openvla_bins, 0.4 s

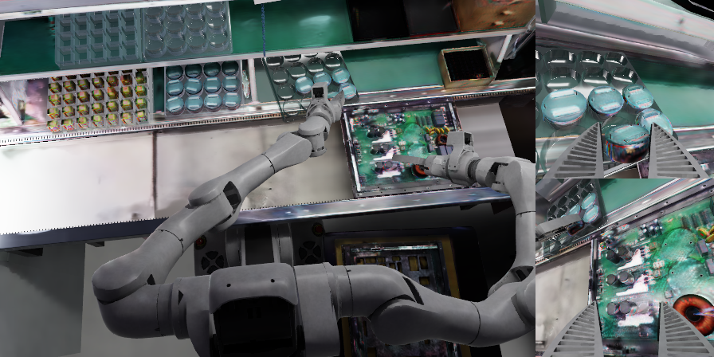R 425 -57 1246, -42 -14 90, 89 13 44, 81. L 209 -279 1359, 27 -51 82, 95 0 -31, 66. Camera 1252, -2 -32 -95

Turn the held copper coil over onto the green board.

128 128 128 128 128 128 174 128 128 130 128 128 128 140
